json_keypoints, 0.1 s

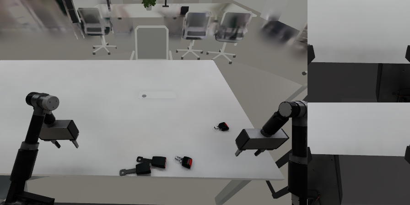R 465 -421 133, 1 1 -100, 0 -100 -1, 82. L 523 420 126, -4 0 -100, -1 -100 0, 82. Base. Camera 141 0 761, 73 0 -68, -1 -100 -1
{"right": {"points": [463.0, -422.5, 252.9, 464.7, -370.4, 133.4, 464.8, -472.3, 132.5]}, "left": {"points": [528.1, 420.6, 246.4, 522.8, 369.5, 126.5, 524.1, 471.4, 126.3]}, "base": [0.0, 0.0, 0.000]}

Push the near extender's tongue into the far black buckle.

{"left": {"points": [528.1, 420.5, 246.3, 522.8, 369.5, 126.4, 524.1, 471.4, 126.3]}, "base": [9.4, -1.5, 0.000]}
